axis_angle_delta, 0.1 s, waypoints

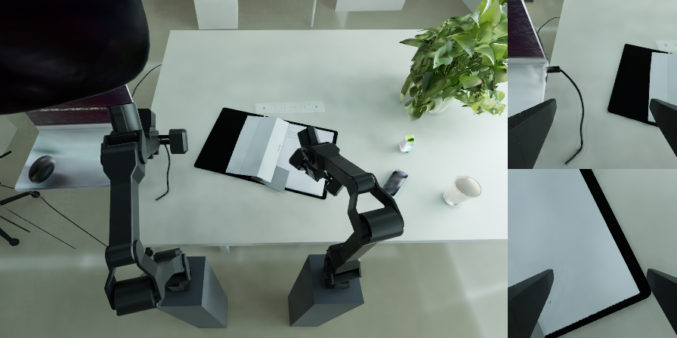R 317 -209 59, 33 -22 -92, -67 -73 -7, 85. L 319 267 276, 77 1 -64, 1 -100 -1, 86. Camera -191 2 876, 55 0 -83, -1 -100 -1

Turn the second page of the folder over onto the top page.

right position: 0.0 -0.3 -2.2; rotation: -0.18 0.98 0.07 0.4; gripper: 8.6
left position: 0.0 0.0 0.0; rotation: 0.92 0.04 -0.39 0.4
